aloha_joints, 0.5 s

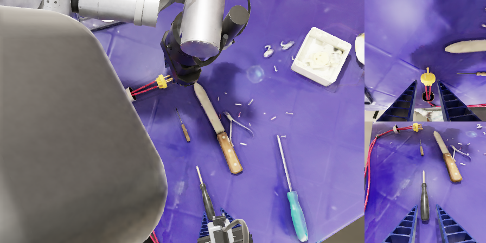R joints -32 -63 94 -88 -19 -19 -78, 191 -159 45, 17 75 -64, 97 -23 0, 35. L joints -28 22 -34 -81 35 95 59, 260 162 48, -19 2 -98, -10 -100 0, 38. Camera 154 -84 1028, 7 14 -99, 88 -47 0
[-0.496, 0.392, -0.589, -1.414, 0.606, 1.664, 1.032, 0.37, -0.566, -1.094, 1.637, -1.532, -0.328, -0.329, -1.366, 0.34]

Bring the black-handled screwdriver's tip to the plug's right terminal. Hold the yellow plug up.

[-0.482, 0.391, -0.635, -1.372, 0.606, 1.597, 1.022, 0.36, -0.546, -1.007, 1.628, -1.440, -0.324, -0.336, -1.373, 0.34]
